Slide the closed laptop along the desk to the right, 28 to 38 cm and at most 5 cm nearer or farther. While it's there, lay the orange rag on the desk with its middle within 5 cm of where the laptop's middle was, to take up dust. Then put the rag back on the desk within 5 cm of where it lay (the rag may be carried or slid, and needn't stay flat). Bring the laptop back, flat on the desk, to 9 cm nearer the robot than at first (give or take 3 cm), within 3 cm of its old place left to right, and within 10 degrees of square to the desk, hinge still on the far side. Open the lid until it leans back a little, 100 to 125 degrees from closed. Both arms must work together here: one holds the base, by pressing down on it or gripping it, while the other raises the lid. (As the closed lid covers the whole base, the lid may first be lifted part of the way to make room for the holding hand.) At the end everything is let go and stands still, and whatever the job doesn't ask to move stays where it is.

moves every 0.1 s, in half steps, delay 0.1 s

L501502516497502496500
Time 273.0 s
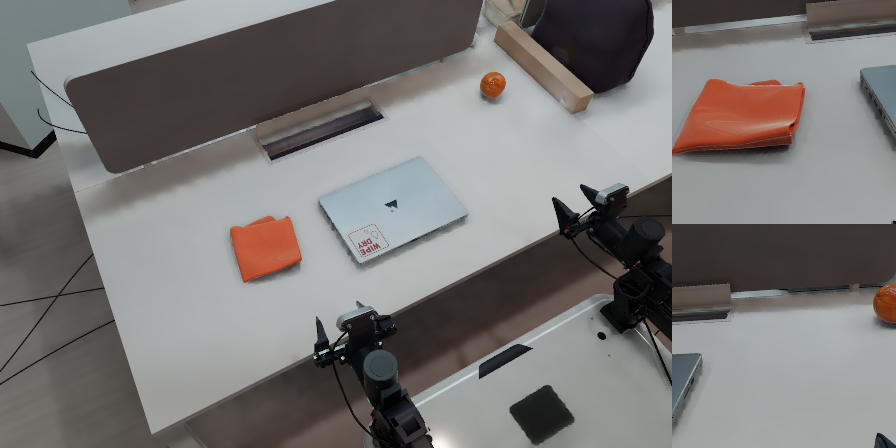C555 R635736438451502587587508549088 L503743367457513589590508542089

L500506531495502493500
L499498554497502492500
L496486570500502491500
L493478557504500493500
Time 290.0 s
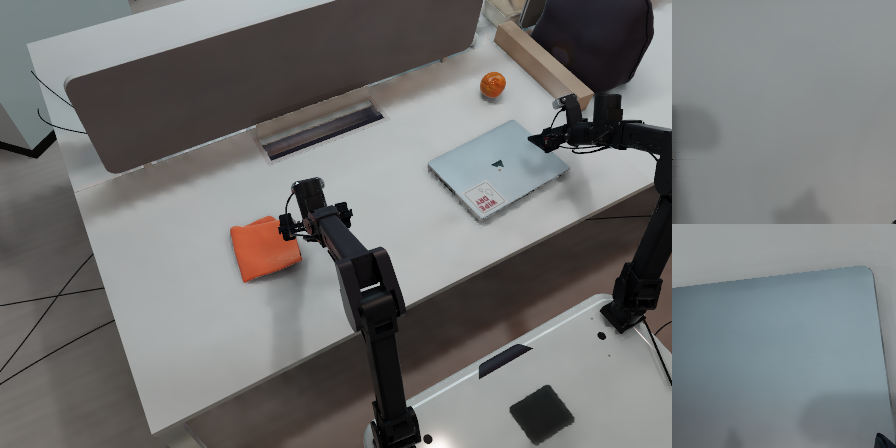C555 R639757505446563556581522554088 L486765435489580559597496524089

R499530545488494498500 L453506482496504503500
R501538555486492497500 L431506476495502502500
R501524530489494499500 L453502482
R499518520492494498500 L462504487496504503500
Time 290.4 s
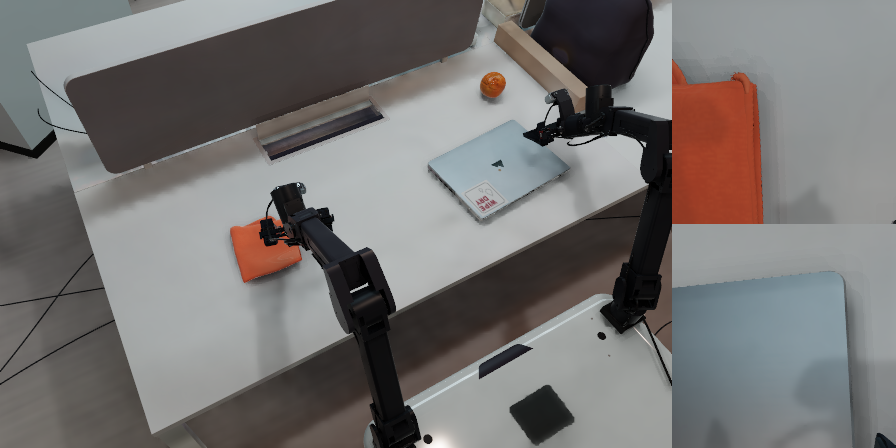C555 R640764514446568549581524554088 L475766431488582557597497525089

R496514525494494499500 L462506487497506501500
R498518526494494499500 L453506482497504501500
R498518517493496501500 L454504481496500503500
R498508508 L479500493
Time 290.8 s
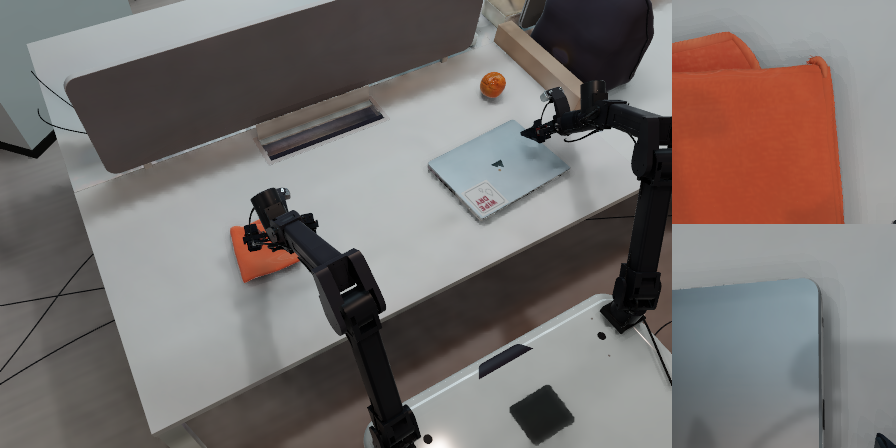C555 R640768519446571546580525555088 L468767428488583555597498524089

L488500498
R496494498 L484502496
R496494498 L482502495
R497494496 L482500495499502502500
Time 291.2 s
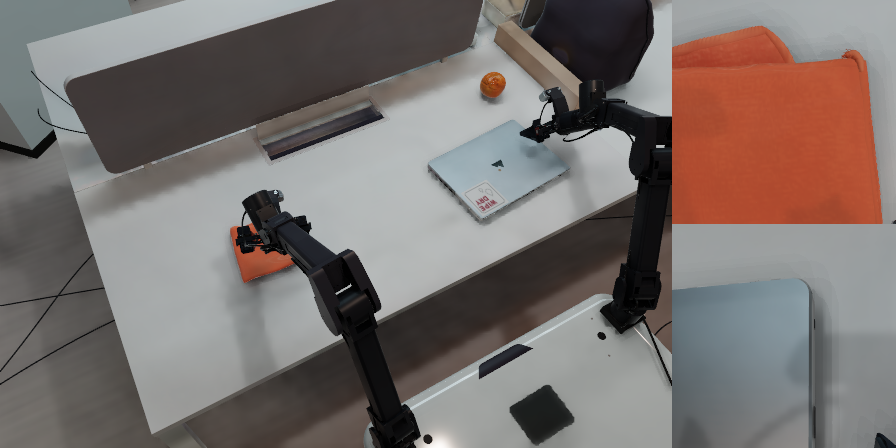C555 R640769520446571545580526554088 L464768427488583554597499523089

R497496496 L488498498
R496496498 L488500496
R498496499 L488500496
L487500495498502499500
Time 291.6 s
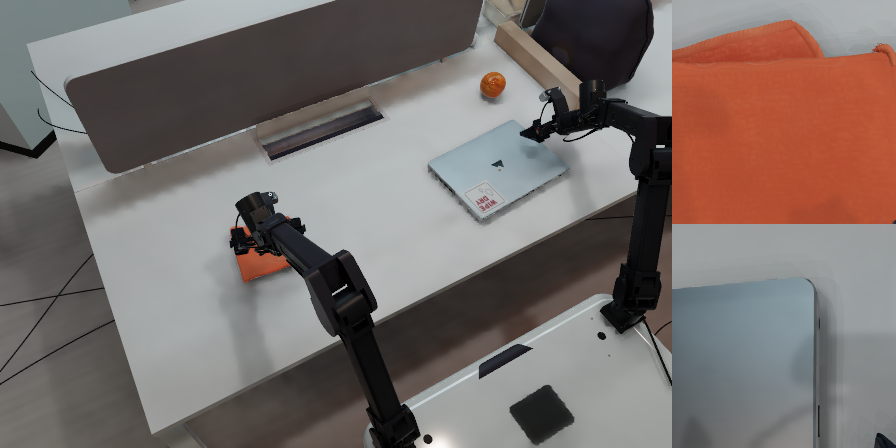C555 R640768520446571545579526555088 L461768426488583554597500523089

L492498498
hold
L504498502
L503498504
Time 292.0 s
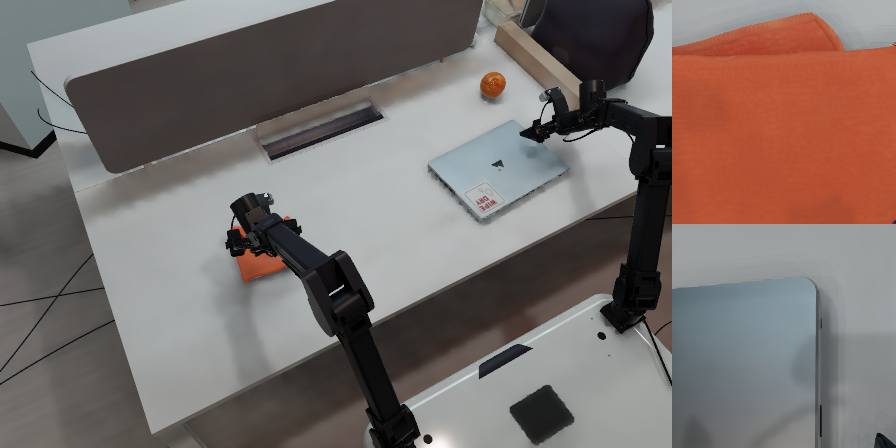C555 R640768520445571545579527555088 L460768425488584553597500523089

L503498504
hold
hold
L500518500
L500538500
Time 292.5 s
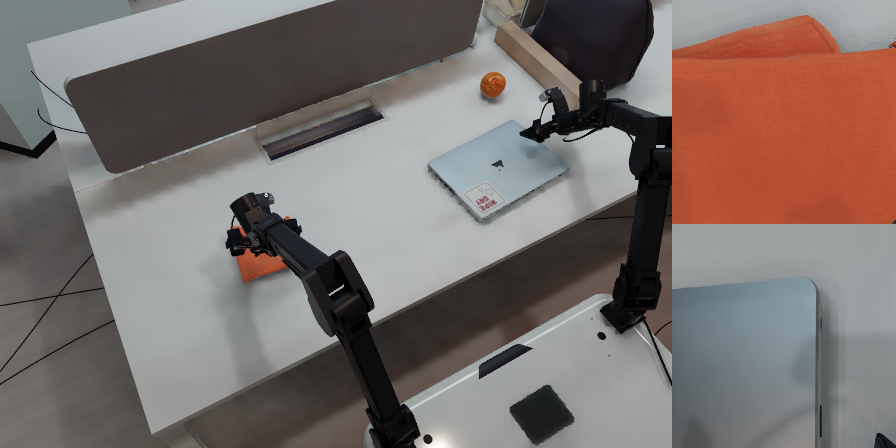C555 R640768520445571545579527555088 L460768425488584553598499522089

L502546496
L503544495496500498500
L506532497
L513530497496498498500
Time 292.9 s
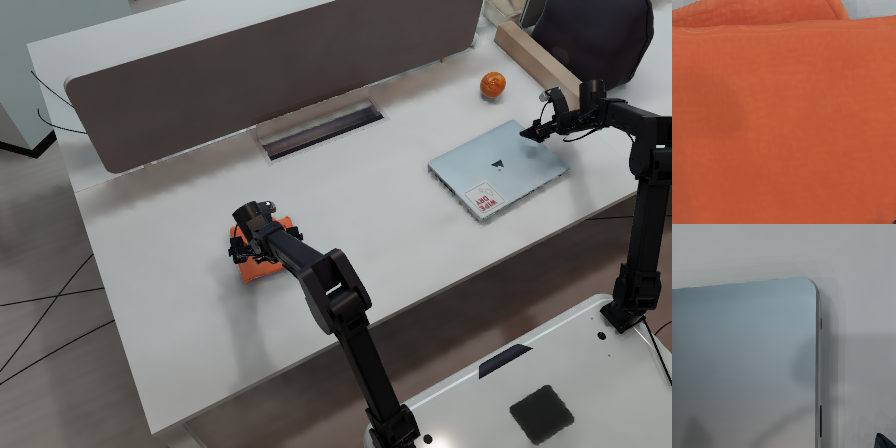C555 R640768520445571545579527555088 L460776425489584553598499522089

L537522506
L563520512495500497500
L585520519493502496500
L587518518494500495500
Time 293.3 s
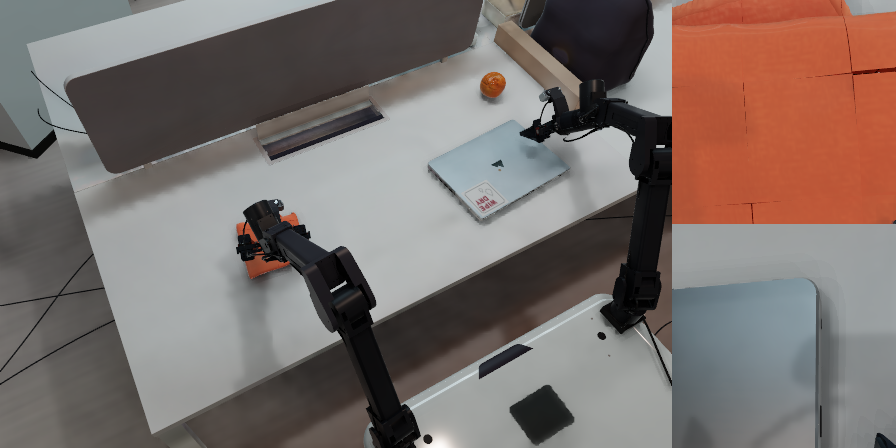C555 R640768520445571545579527555088 L468777429488584554598500521089

L580518514494498495500
L579516514493498496500
L579516514493500496500
L582516515494500495500
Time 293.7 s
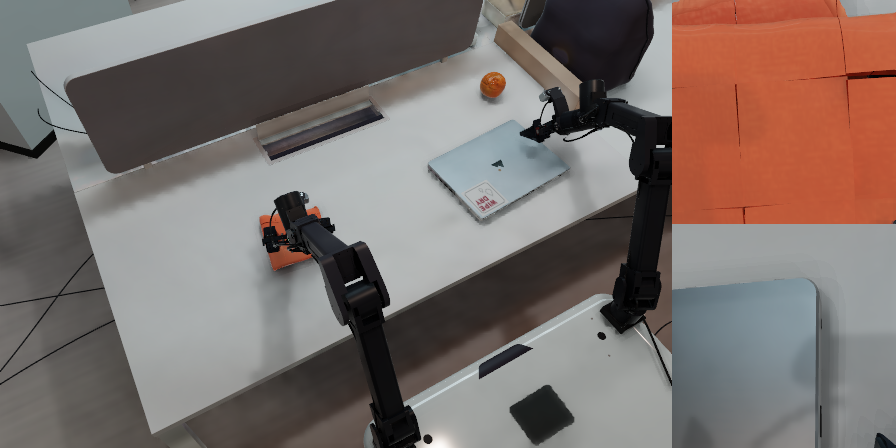C555 R640768520445571545579527555088 L482777435489584553598500520089

L552514504494498495500
L552514504493498496500
L563514508493498496500
L578514515495500497500
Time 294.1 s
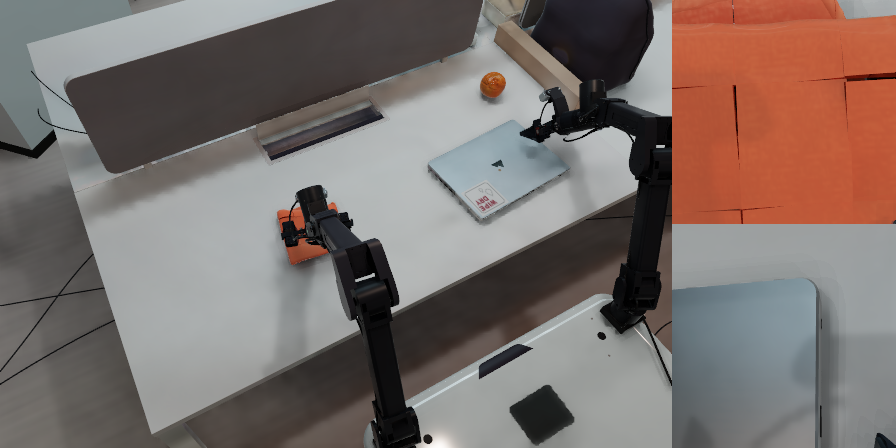C555 R640768520445571545579527555088 L492777438489584553598499521089

L556514509495500497500
L547514509495498497500
L553514511494496499500
L571514519
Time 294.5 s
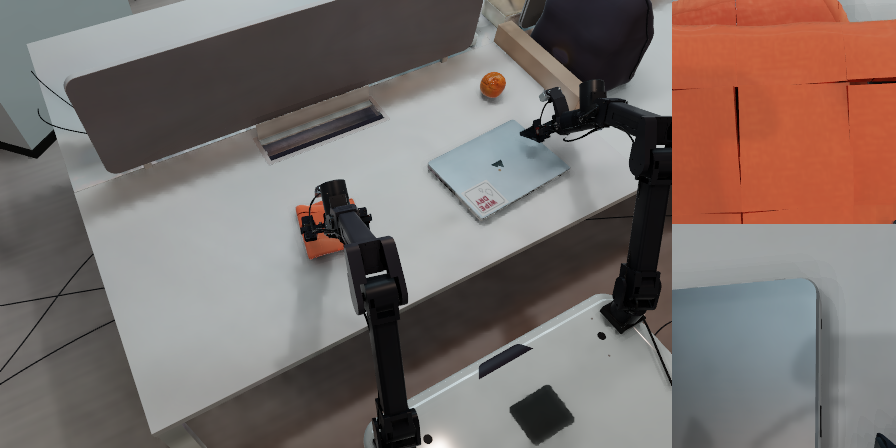C555 R640768520445571545579526555088 L503777442490584553598499520089

L556514509
L548514507
L553514511496496500500
L570514518
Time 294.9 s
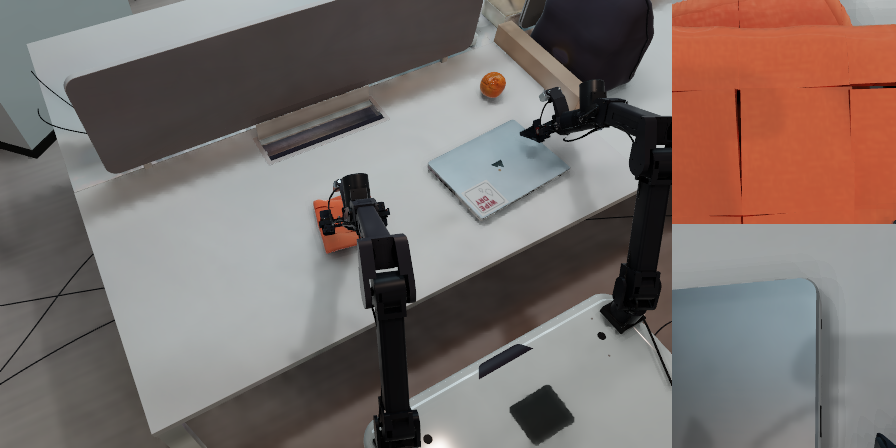C555 R640768520445571545579526555088 L513777447489584553598500520089

L554514508
L548514507494498499500
L553514511494496499500
L570514518494498499500
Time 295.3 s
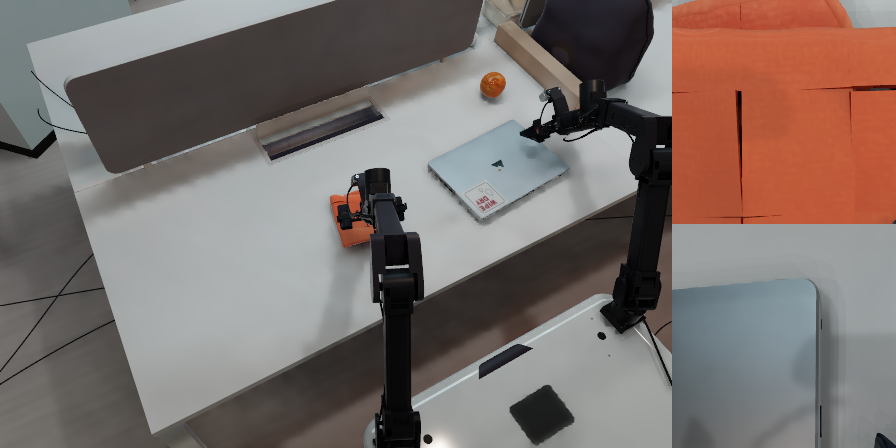C555 R640768520445571545579526555088 L524777451489584553598500520089

L553514507
L547516504494498499500
L549516510494496499500
L555516511
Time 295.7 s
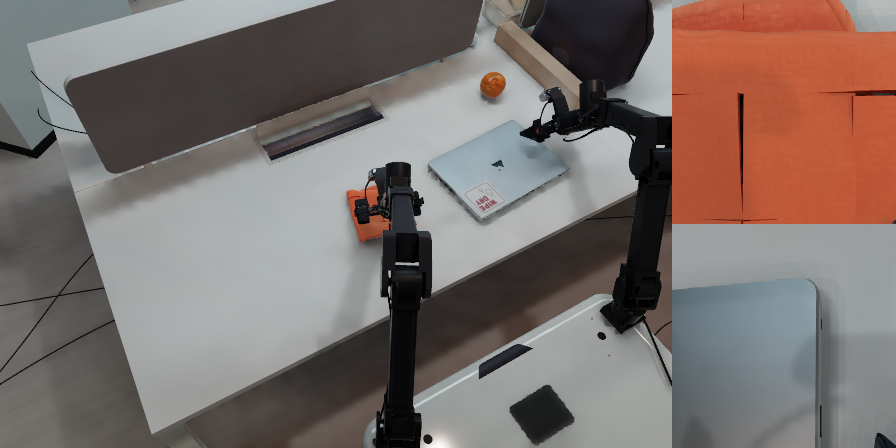C555 R640768520445571545579526555088 L534777456489584553598500520089

L540516501
L520500497495498502500
L510484498496496503500
L499466502500494504500
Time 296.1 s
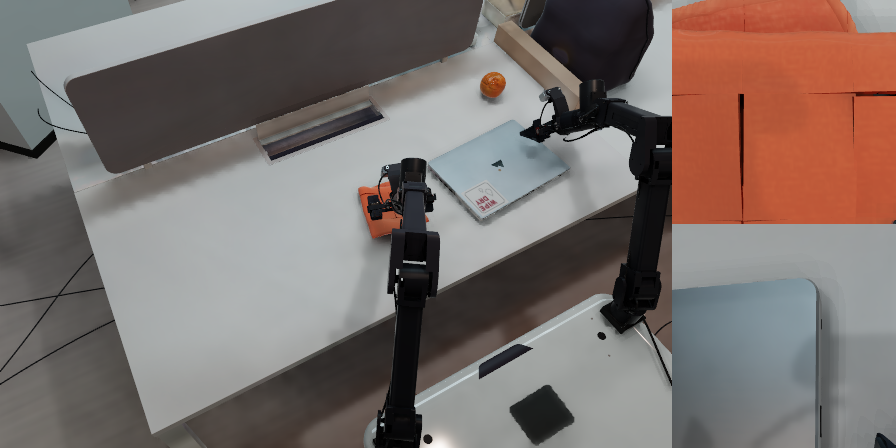C555 R640768520445571545579526555088 L541777457490585552598499519089

L491448504504494505500
L487464503503494504500
L488478501503496504500
L491486500
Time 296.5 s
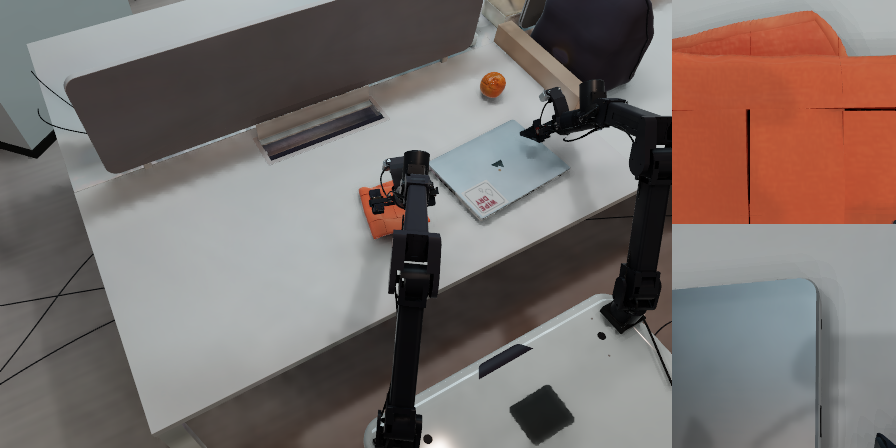C555 R640768520445571545579526555088 L541772458489584552598500520089

L492490498
L492490498
L494488499
L495490502
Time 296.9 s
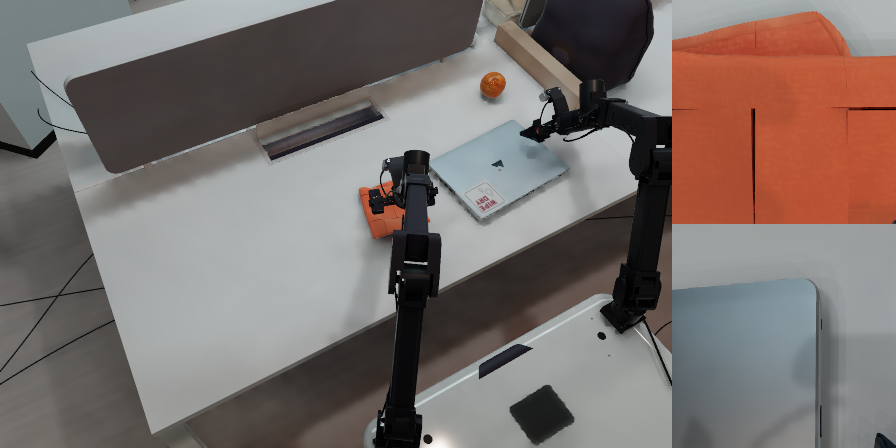C555 R640768520445571545579526555088 L540771458488584553598501521089

L497496501
hold
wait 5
L500516500
L500534500
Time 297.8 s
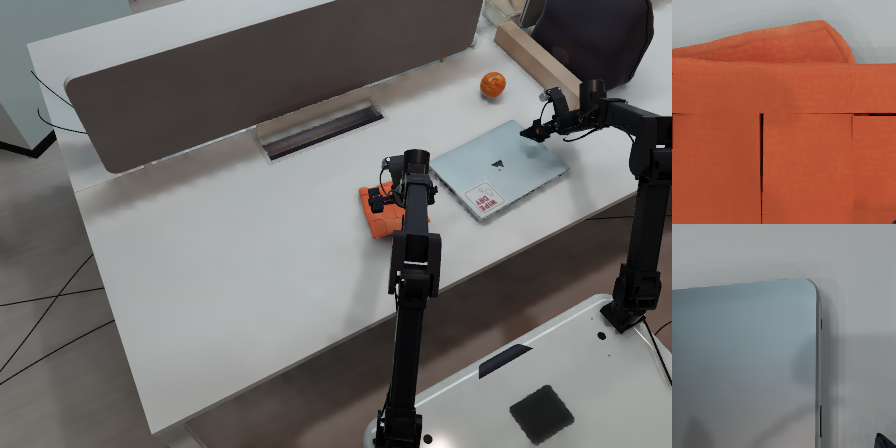C555 R640768520445571545579526555088 L540771458487584553598501521089

L500542496496500500500
L499542493493500501500
L491542486493500501500
L482540482493500501500
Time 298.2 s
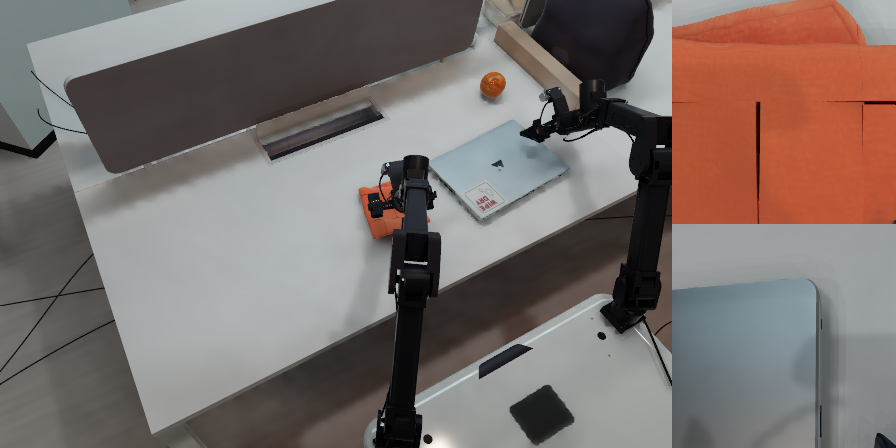C555 R640768520445571545579526555088 L540777456487585552598502521089

L459526479
L436520467493500501500
L441520470490498502500
R499508497497492496500 L442520468490498502500
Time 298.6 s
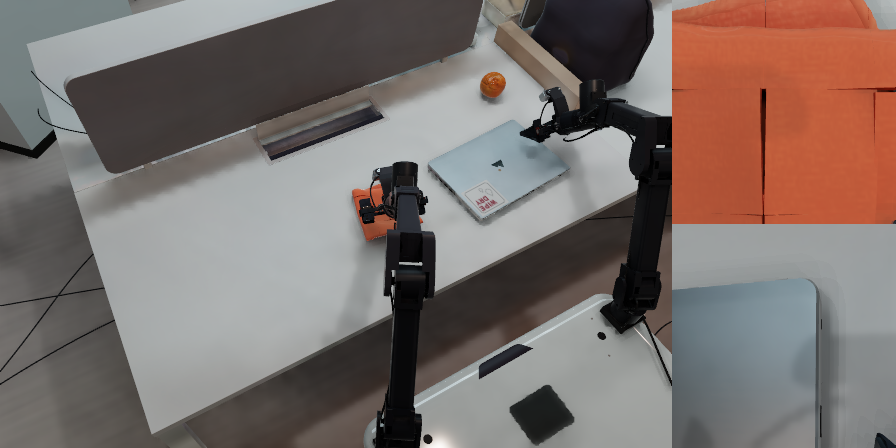C555 R640768520445571545579526555088 L533777455487584553597500522089

R497516494496486495500 L442520463492502503500
R497526489493480496500 L433520459492502503500
R498534483491480495500 L423520458492500503500
R498532483491480495500 L423520458490500502500
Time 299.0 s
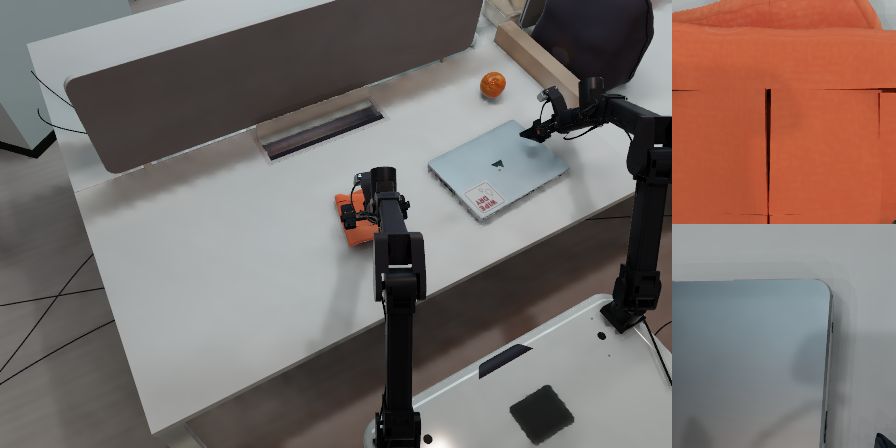C555 R639770519443573538574525562088 L519777449486584553597501524089

R497528485493478496500 L426520460490502502500
R497524487494486499500 L455520470493502501500
R499522488496492500500 L455518470493502501500
R499518493496494498500 L446518465493502501500
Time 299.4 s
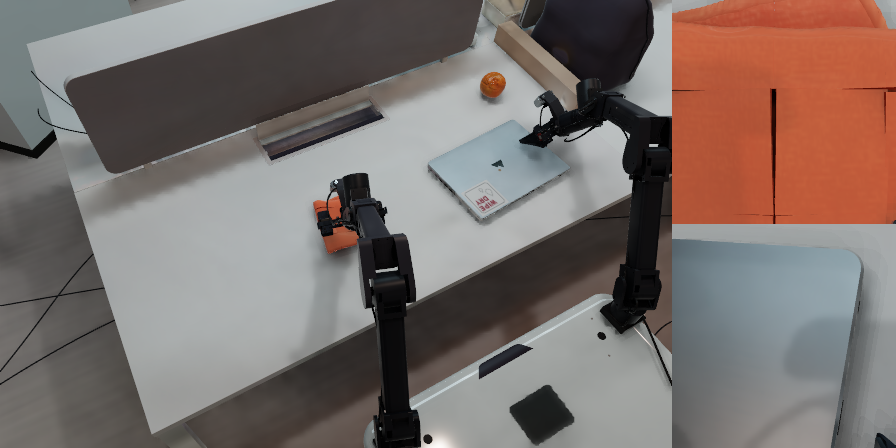C555 R638772517441575531568525568088 L508777445486584552597501524089

R498520495496494500500 L432518458491502500500
R498518495496496500500 L449518469491500500500
R498518495 L455518470493502501500
R500516496 L450518465493504501500
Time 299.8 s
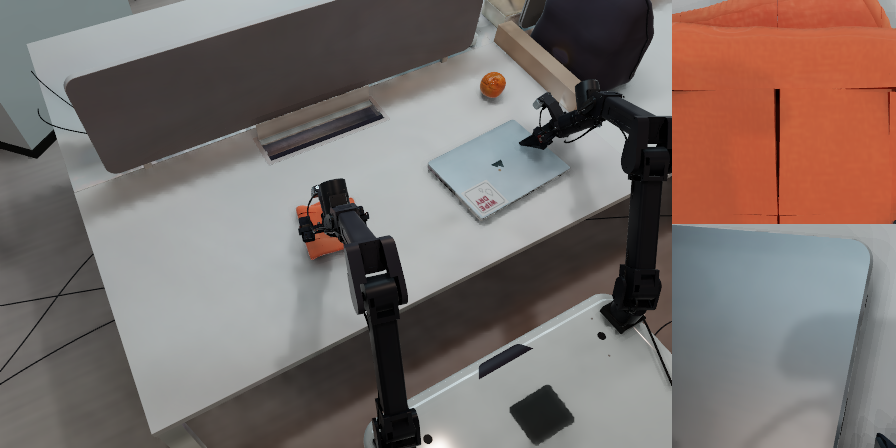C555 R638774517441575529567525570088 L498777441486584552597501525089

R500518496 L434516462494504499500
R500518496 L450516470493500501500
R500518496 L455516470493502501500
R499520497 L451516468494504499500
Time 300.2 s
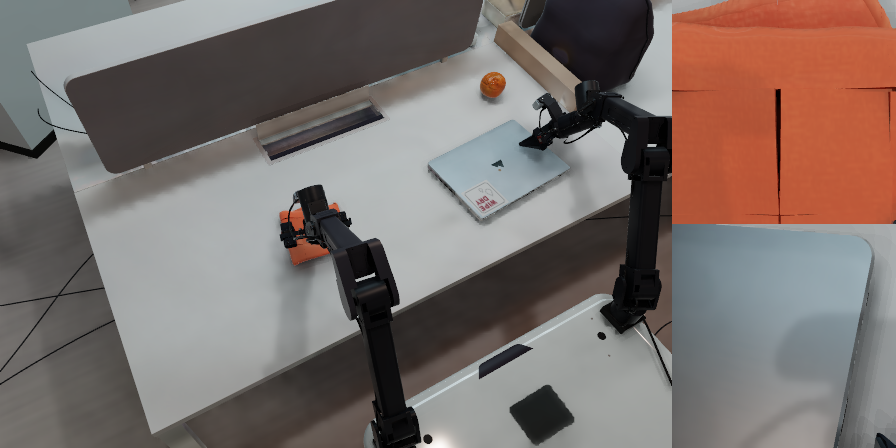C555 R638774517441575529567525570088 L487777437485584552597502525089

R499522497 L434516462494502499500
R500520496 L451516468492500498500
R500518496 L457516469492502498500
R499518497 L450516470495504497500
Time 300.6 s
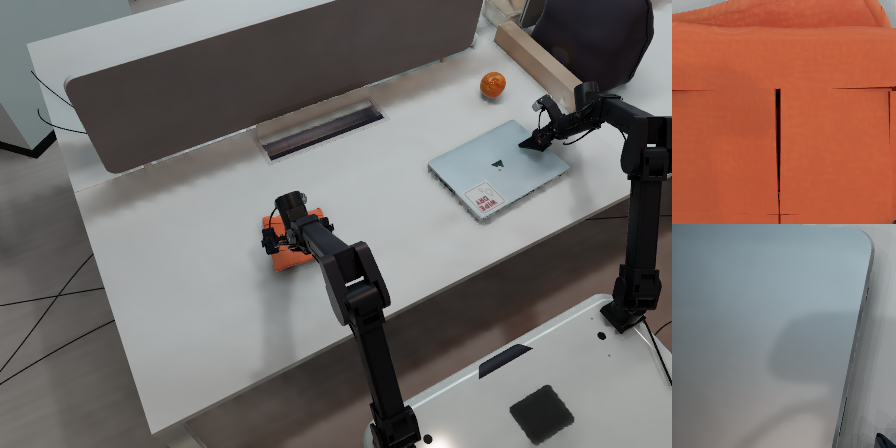C555 R638775517441575529567525570088 L477777432485584552597502525089

R499520497 L436516467495504497500
R500520496 L455516474
R498516495 L463516476495502497500
R498514495 L455516474495504497500
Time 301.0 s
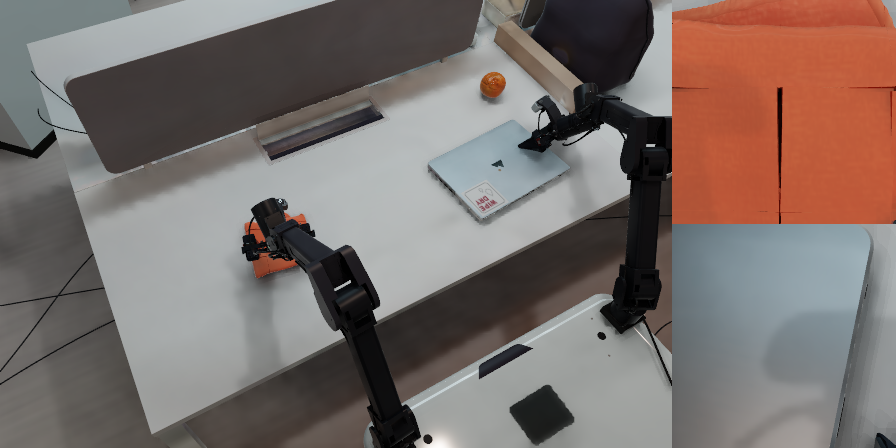C555 R638776517441575529567525570088 L466777427485585551597502525089

R500512496 L450516474
R499512497 L462500478496502498500
R499512497 L483484489
R500510496 L502470501500506496500
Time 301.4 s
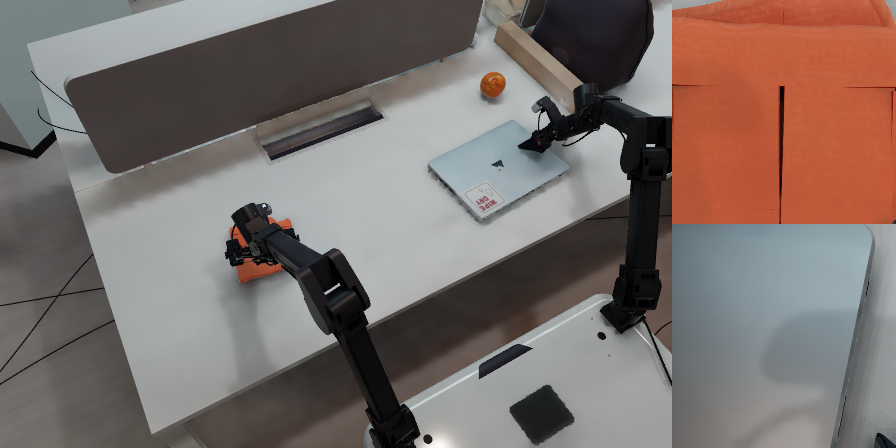C555 R638777517440575529566526570088 L457776423484585550597503526089

R500510496 L508466506503506495500
R500510496 L511468506503506495500
R500510496 L508478506504504497500
R500508496 L507484504
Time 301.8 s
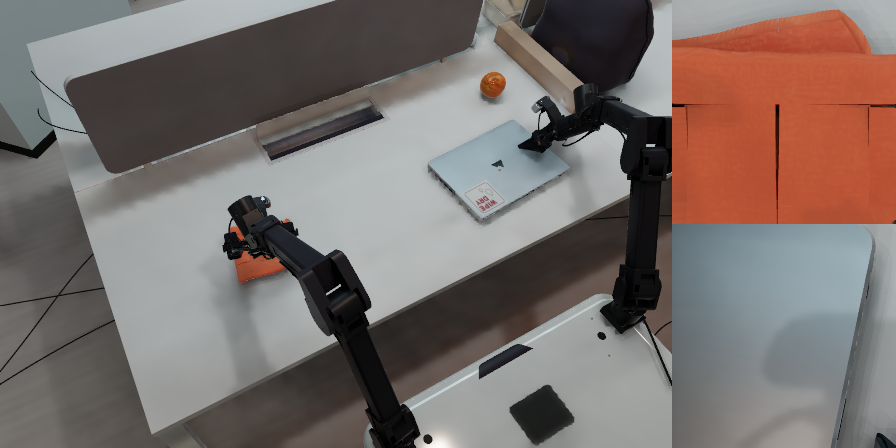C555 R638777517440574529566526571088 L457770424486585552597501524089

R502508496 L507484504
R502508496 L509482505502504496500
R502508496 L508480506502504496500
R502508496 L508482506502504496500
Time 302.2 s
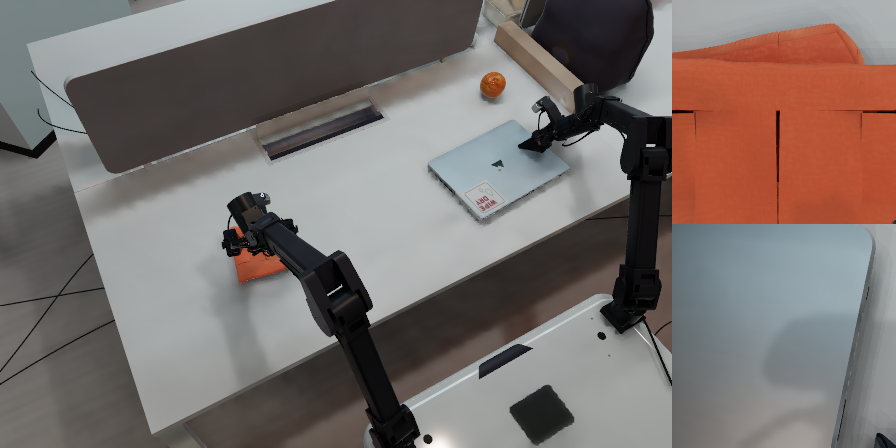C555 R638777517440574529566526571088 L457767425486584552597501524089

R502508496 L507484504
R502508496 L507486504502504496500
R502508496 L507490504
R502506496 L507494504
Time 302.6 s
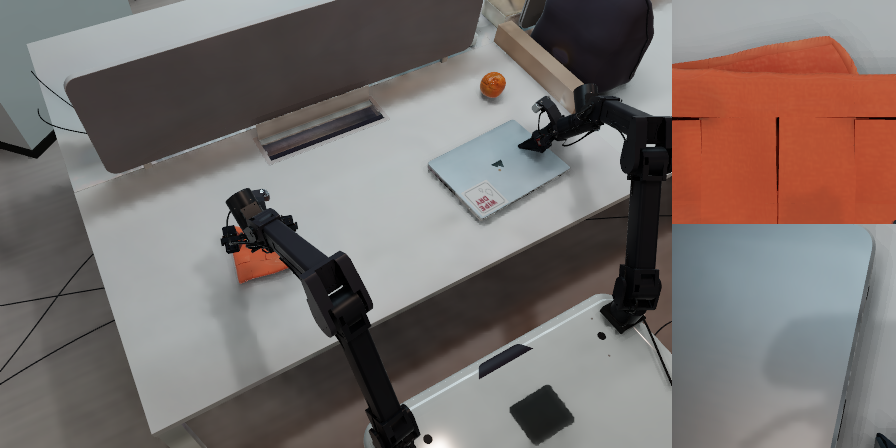C555 R638777517440574529566526571088 L457765425486584552597501524089

R502508496 L507498504
R502508496 L507498504
R502508496 L505498503
R502506496 L505498503
R502508496 L505498503
